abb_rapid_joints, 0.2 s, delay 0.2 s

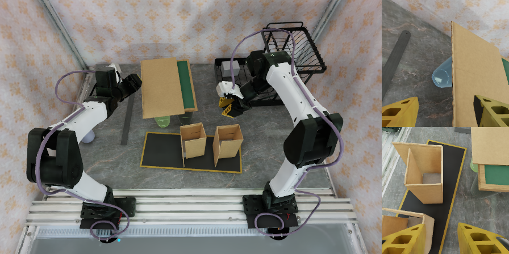R joints 10 101 98 -87 -43 -90, 290 -129 236, -14 68 -72, 98 19 0, 32. L joints -4 91 59 1 8 -36, 464 227 186, 82 -24 -51, 11 -82 57, 55. Camera -131 -2 854, 49 -1 -87, -2 -100 0
T_ROB_R: MoveAbsJ [10.4,101.0,97.7,-86.8,-43.5,-90.2], vmax, fine, tool0;
T_ROB_R: g_MoveTo 32.1;
T_ROB_L: MoveAbsJ [-3.8,91.3,59.0,1.5,8.4,-35.8], vmax, fine, tool0;
T_ROB_L: g_MoveTo 55.2;

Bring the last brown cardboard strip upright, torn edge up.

T_ROB_R: g_MoveTo 33.1;
T_ROB_L: MoveAbsJ [-1.8,93.1,52.1,16.1,17.4,-48.6], vmax, fine, tool0;
T_ROB_L: g_MoveTo 56.2;
